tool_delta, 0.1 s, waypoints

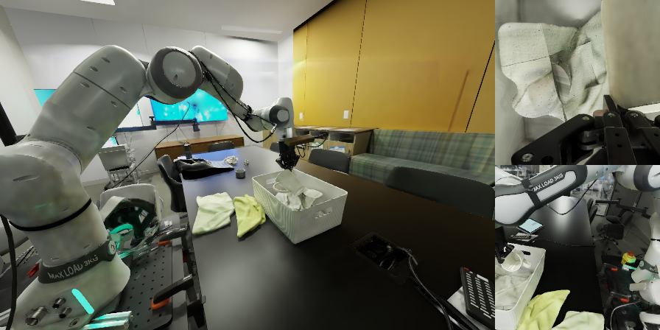R 188 286 726, 8 99 -10, -92 3 -40, 4. Camera 509, -2 30 95, 100 6 0

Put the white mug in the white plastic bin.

R490480570506513498496
